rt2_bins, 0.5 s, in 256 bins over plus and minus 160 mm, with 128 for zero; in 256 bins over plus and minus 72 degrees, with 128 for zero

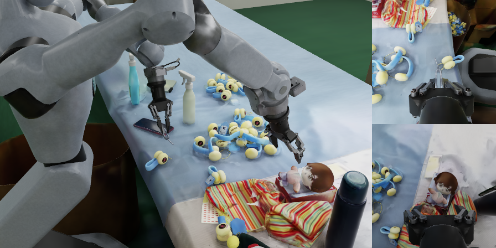R 640 -132 195, 37 16 -91, 40 -92 0, 89. L 318 219 79, 9 -45 -89, -98 -18 -1, 20. Camera 215 -959 854, 13 84 -53, 99 -16 0

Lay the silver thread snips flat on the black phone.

0 128 128 128 128 128 128 0 106 225 121 128 128 178 255
